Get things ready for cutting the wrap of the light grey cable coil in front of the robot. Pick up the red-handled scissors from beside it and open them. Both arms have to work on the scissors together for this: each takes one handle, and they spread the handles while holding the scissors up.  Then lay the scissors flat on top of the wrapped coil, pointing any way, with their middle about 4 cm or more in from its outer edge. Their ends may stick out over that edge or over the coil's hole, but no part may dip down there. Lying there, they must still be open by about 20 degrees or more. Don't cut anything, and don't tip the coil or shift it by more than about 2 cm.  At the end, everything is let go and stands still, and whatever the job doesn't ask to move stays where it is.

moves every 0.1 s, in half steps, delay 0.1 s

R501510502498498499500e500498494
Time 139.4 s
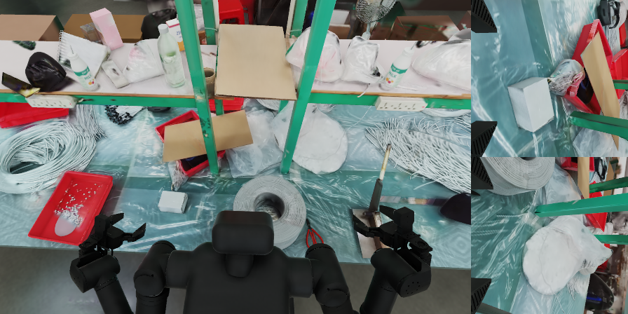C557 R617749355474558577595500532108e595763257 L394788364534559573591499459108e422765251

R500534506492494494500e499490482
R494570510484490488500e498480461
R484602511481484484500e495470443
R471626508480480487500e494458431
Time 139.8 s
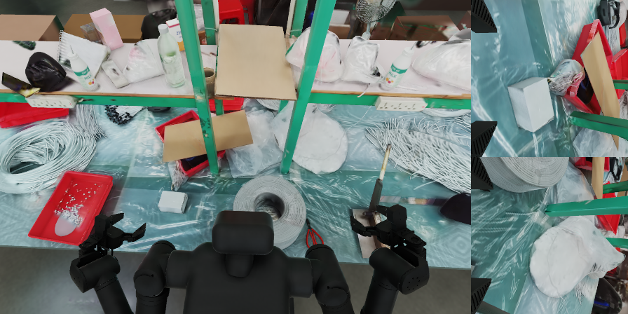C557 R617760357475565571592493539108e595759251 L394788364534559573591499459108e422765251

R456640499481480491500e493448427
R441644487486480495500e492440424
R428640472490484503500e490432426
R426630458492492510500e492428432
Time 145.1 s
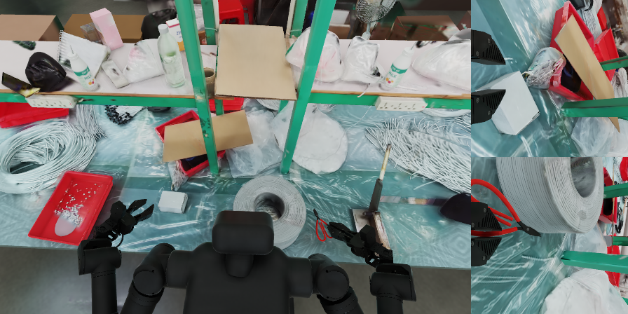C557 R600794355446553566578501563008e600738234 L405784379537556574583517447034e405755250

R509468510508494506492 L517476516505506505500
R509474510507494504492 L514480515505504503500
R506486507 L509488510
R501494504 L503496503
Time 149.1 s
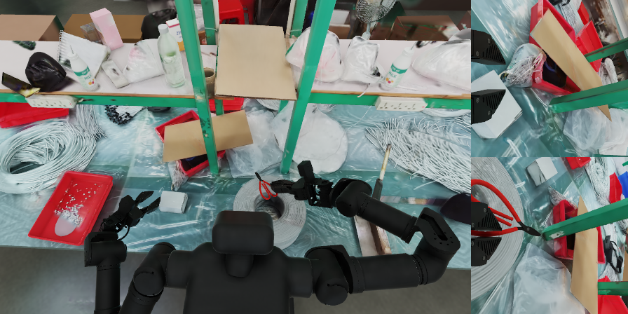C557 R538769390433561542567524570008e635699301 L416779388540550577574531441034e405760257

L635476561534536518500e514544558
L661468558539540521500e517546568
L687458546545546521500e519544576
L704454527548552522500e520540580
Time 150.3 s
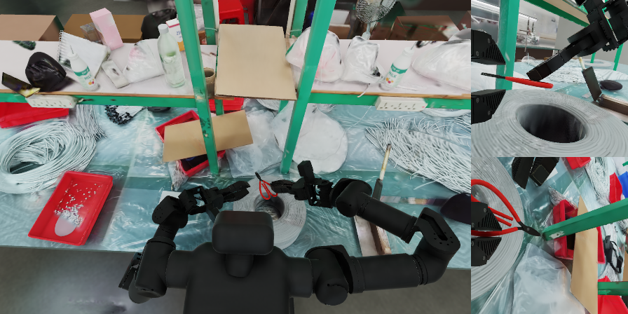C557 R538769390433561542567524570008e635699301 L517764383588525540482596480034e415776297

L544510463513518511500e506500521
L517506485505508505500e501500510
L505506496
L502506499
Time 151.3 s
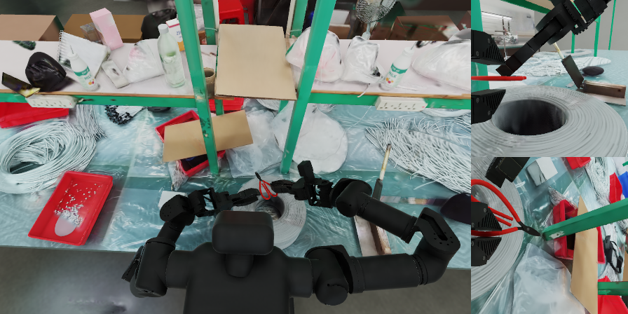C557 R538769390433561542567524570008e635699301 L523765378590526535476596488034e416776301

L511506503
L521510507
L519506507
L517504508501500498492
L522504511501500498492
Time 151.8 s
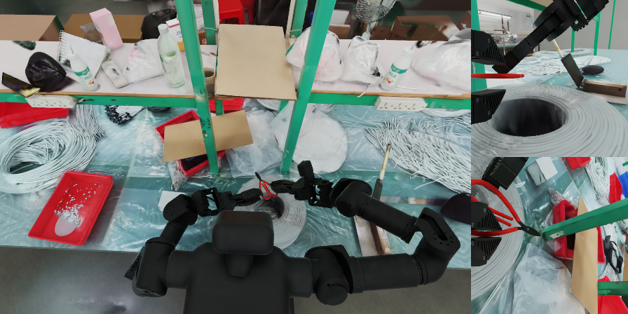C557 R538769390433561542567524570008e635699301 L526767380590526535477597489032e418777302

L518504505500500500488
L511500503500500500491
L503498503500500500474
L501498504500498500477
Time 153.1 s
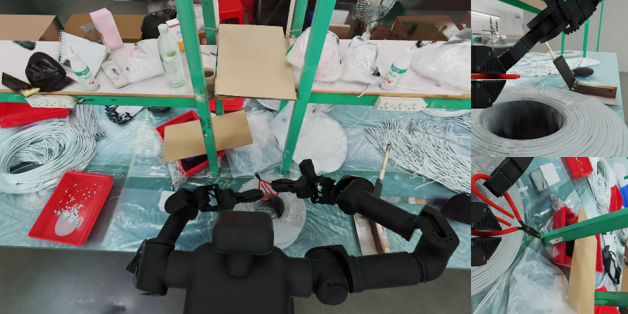C557 R538769392427559535557523579008e634697304 L527766379594525523477597488007e417775310

R510508514505476503492 L483498505496524499493
R508506514504480501492 L483498507496520499493
R508506512504484501492 L486500508496516499493
R506506507502490499492 L491502506498510501493
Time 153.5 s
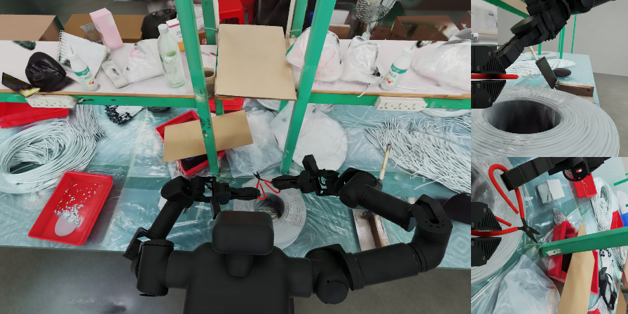C557 R540769394421556526543521588009e632693310 L524765379597523507478597488007e414771320

R504506505500496500492 L495502505500506500493
R502504501 L493500504500502500519
R502504499 L493500504501500502519
L486496502500500500516
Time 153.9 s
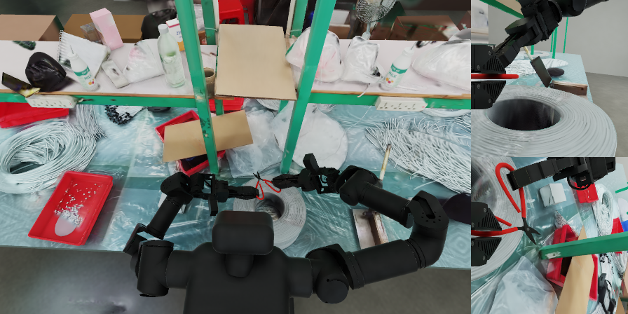C557 R540769395421556524541521589009e631692311 L523766380597524505477597489018e413769323

L480492501500500500508
L473490501
L470490498
R504506501505500495492 L470492498
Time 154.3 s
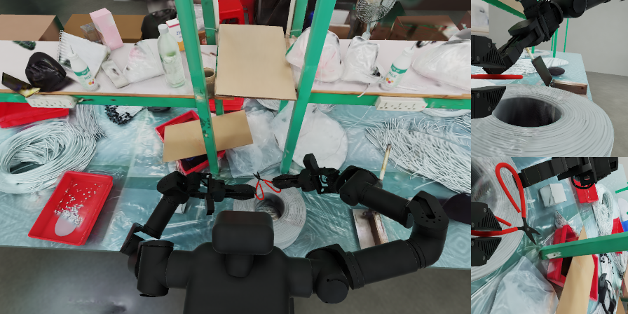C557 R540770395421556524542521589009e632692311 L518764380597524505477596488026e411768322

R504510501508500490492 L470492498
R503516497511500487492 L471490500500500500514
R504520499514500484492 L471490500502500499514
R503524497512500484492 L475492499502500499511
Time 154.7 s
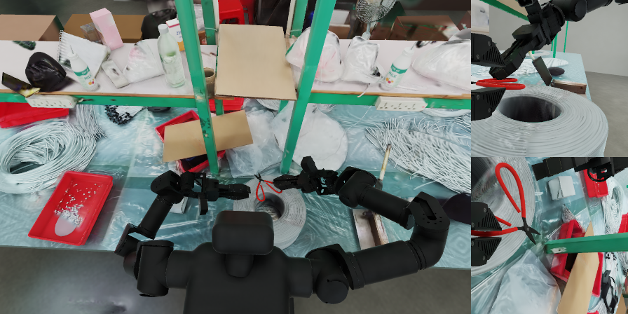C557 R542774395427562529544509589008e632693311 L512763380597524505476596488035e407766321

R501522496510500485492 L477490498500500500505
R499520496508500490492 L479490498
R497514497505498495492 L481490499
R497510497 L485488498
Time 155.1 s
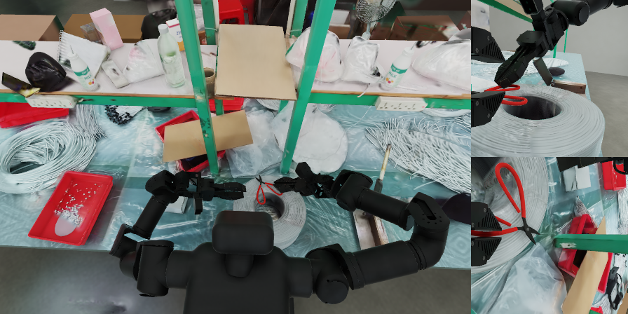C557 R542778395432566533544500590008e632693311 L508761380597524505476596488040e404764321

R497506497 L487488499
R498502499500500500514 L487488499
R498502499500500500511 L487486499
R498492499500500500509 L492484500
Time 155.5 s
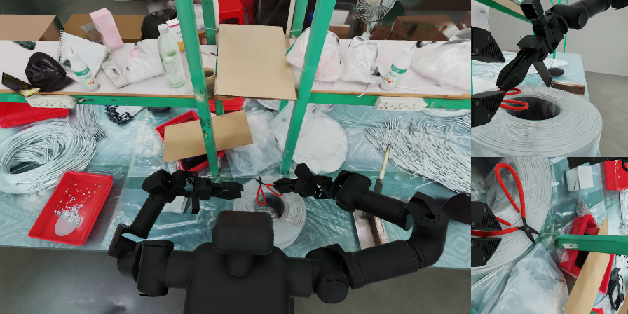C557 R542778395432566533544500590016e632693311 L506759379597524505476596488040e402763321

R498484499 L494482502
R499474498 L494478502
R503470497 L494474502
R502480499 L498482501
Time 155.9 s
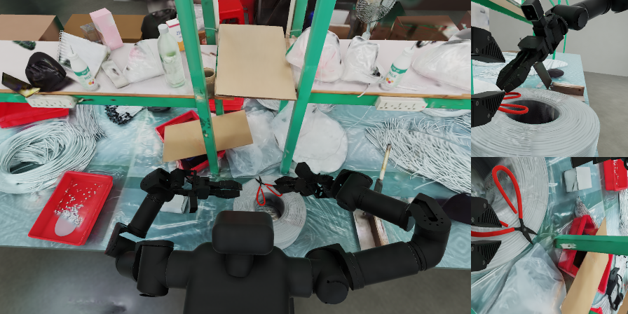C557 R543775394433566533544500590018e632693309 L505756379597524505476596488040e401762321

R504480499501500502527 L499482502
R507476494500500500527 L499480502
R509470495500500500520 L499476502
R509468495500500500508 L500474500
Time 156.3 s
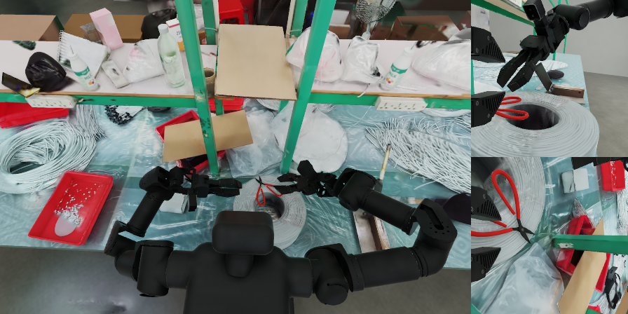C557 R544770394432566533544501590043e634695305 L505753379597524505476596488040e400761322

R510470497 L500474500
R505472496 L500478500
R502484499 L498488501
R500494500 L498494501
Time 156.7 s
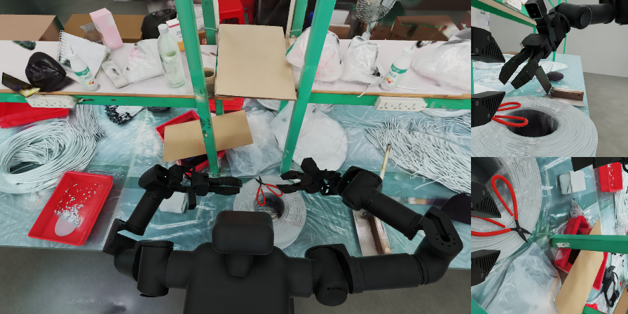C557 R546766393433566533545501589044e635697301 L505749379597524505476596488040e399760323

L499496502
L499496502
L498496501
hold
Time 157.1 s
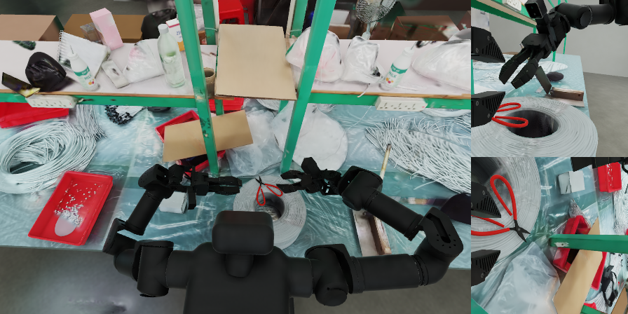C557 R546766393433566533545501589044e635698301 L505749379597524505476596488040e399760323

hold
hold
hold
hold
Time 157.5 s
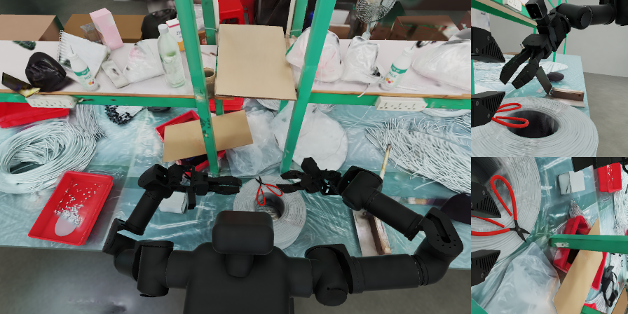C557 R546766393433566533545501590044e635698301 L505749379597524505476596488040e399760323

hold
hold
hold
hold
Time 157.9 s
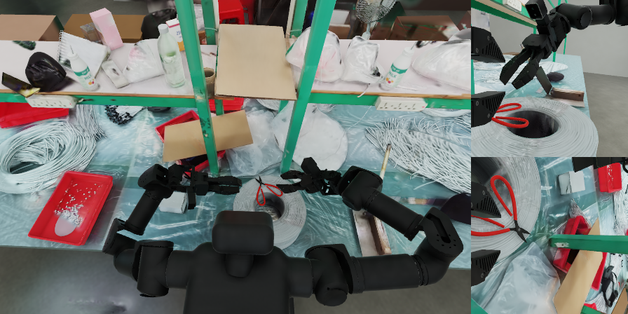C557 R546766393433566533545501590044e635698301 L505749379597524505476596488040e399760323

hold
hold
hold
hold
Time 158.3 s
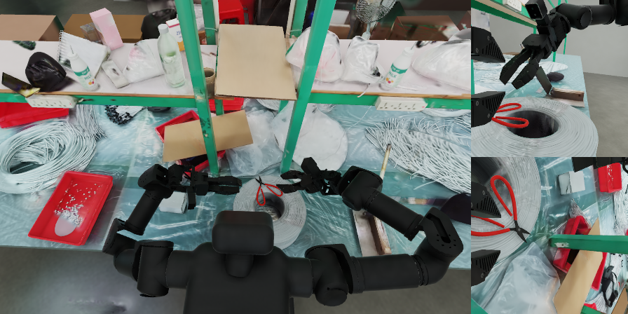C557 R546766393433566533545501590044e635698301 L505749379597524505476596488040e399760323

done
